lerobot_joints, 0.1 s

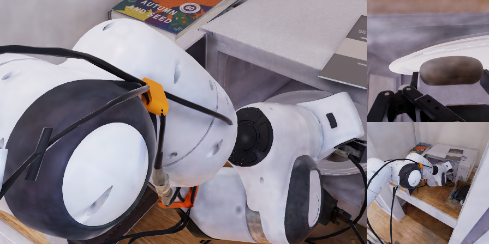R joints -4 70 -10 -73 -18 205 24, 889 -94 79, 86 -5 -50, 6 100 1, 82. Camera 117 -334 641, 66 48 -57, 59 -81 0
{"j1.pos": -3.9, "j2.pos": 70.2, "j3.pos": -9.9, "j4.pos": -72.7, "j5.pos": -18.4, "j6.pos": 205.4, "j7.pos": 23.8, "grip.pos": 93}

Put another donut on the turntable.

{"j1.pos": -3.1, "j2.pos": 67.2, "j3.pos": -10.7, "j4.pos": -77.5, "j5.pos": -18.5, "j6.pos": 206.0, "j7.pos": 24.1, "grip.pos": 93}
